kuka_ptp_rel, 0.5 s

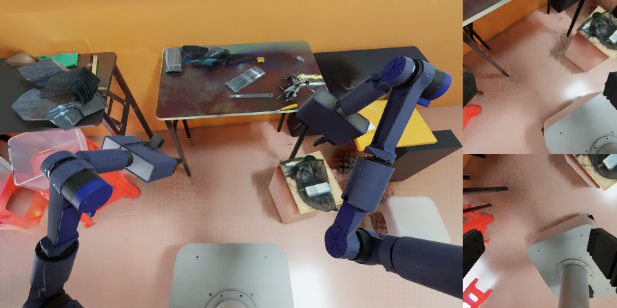R joints -59 107 101 -114 -5 123 21, 507 -225 211, 16 25 -95, -48 -82 -30, 67. L joints 61 97 -54 -118 -1 99 -7, 444 183 211, 53 -32 -78, -52 -85 0, 82. Base. Head 0 60. Camera 135 -1 751, 50 0 -87, 0 -100 0

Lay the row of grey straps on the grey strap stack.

R: GRIP(66.8)
SET_base({forward 24.5, left 7.1, turn_left -1.05})
